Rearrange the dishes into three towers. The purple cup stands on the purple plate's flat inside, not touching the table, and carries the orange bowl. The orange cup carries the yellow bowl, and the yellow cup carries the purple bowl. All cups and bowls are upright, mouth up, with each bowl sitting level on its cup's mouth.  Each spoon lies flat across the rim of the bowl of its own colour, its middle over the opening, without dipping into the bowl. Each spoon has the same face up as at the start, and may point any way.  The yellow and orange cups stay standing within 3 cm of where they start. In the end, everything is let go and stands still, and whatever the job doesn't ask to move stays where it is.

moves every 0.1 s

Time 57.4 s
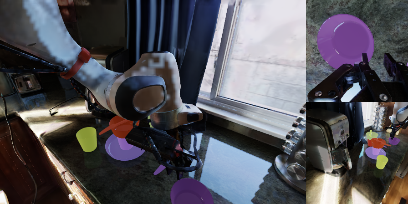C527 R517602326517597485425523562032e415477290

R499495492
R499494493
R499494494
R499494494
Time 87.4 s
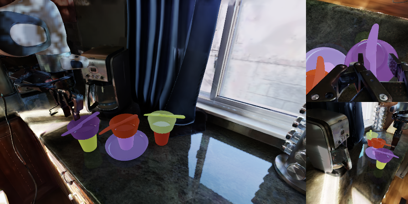C527 R428576364500600501412500548045e382475258

R492456477499500500536
R494473482499499501527
R495485487498499501518
R497492491498499501508
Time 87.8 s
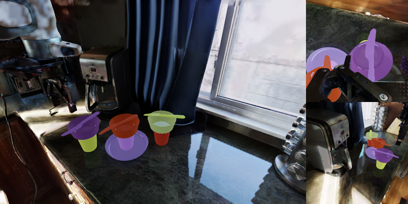C527 R426567360501600502412500547081e378477250

R497495493
R497496493
R497496493
R498495495
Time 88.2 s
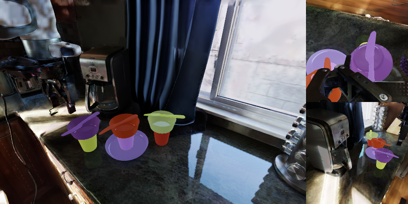C527 R426567359500600500412500547080e378477250

R499495497
R499496499
R500498499
hold
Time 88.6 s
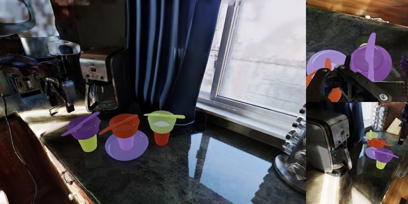C527 R426566358500600500412500547080e378478249

hold
hold
hold
hold
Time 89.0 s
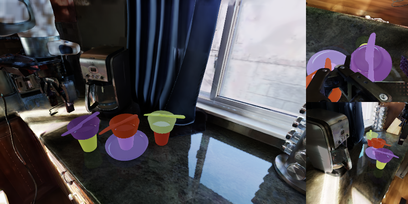C527 R426565358500600500412500547080e378478249

hold
hold
hold
hold
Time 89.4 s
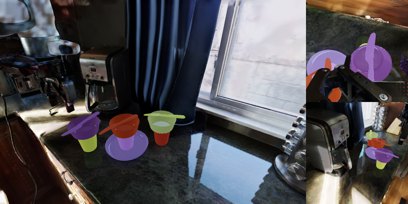C527 R426565358500600500412500547080e378478249

hold
hold
hold
hold
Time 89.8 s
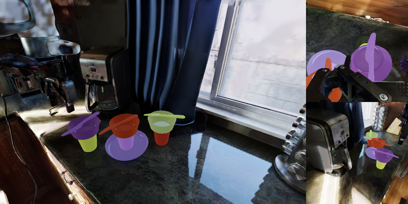C527 R426565358500600500412500547080e378478249

done
